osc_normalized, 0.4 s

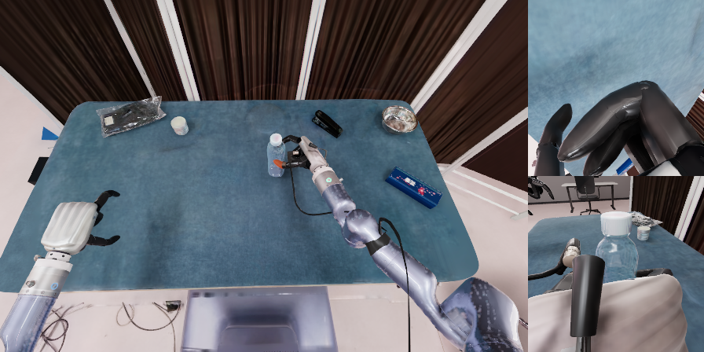R 539 -62 134, 21 94 -27, 97 -23 -1, 48, tips 1 90 124, -9 130 150, -15 76 83, -32 81 78, -49 78 72. L 350 358 149, 40 -44 -80, 89 -2 46, 95, tips 10 70 139, 22 153 144, 24 81 83, 41 86 74, 58 82 68. Camera 146 -1 725, 48 -2 -88, -3 -100 1

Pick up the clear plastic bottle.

[0.011, 0.026, -0.067, 0.054, -0.013, 0.011, 1.00, 0.000, 0.000, 0.000, 0.000, 0.000, 0.000, 0.000, 0.000, 0.000, 0.000, 0.000, 0.000, 0.000, 0.000, 0.000, 0.000, 0.000, 0.000, 0.000, 0.000, 0.000, -1.00, 0.000, 0.000, 0.000, 0.000, 0.000, 0.000, 0.000, 0.000, 0.000, 0.000, 0.000, 0.000, 0.000, 0.000, 0.000]
